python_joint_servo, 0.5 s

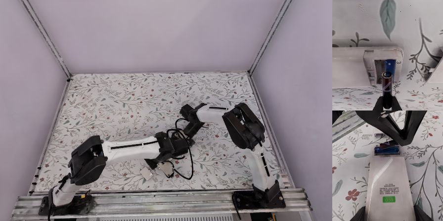R joints 35 133 85 -49 -56 -98, 235 -58 20, -53 64 -56, 77 64 1, 54. L joints -70 129 100 -68 -17 68, 187 39 44, 26 21 -94, -65 76 -1, 9. Camera -116 -2 889, 55 -2 -83, -3 -100 1
right.servo_j([0.614, 2.313, 1.484, -0.859, -0.978, -1.718])
right.gripper.move(0.054)
left.servo_j([-1.215, 2.243, 1.752, -1.192, -0.305, 1.192])
left.gripper.move(0.009)

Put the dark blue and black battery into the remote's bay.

right.gripper.move(0.014)
left.servo_j([-1.224, 2.245, 1.760, -1.167, -0.313, 1.182])
left.gripper.move(0.000)
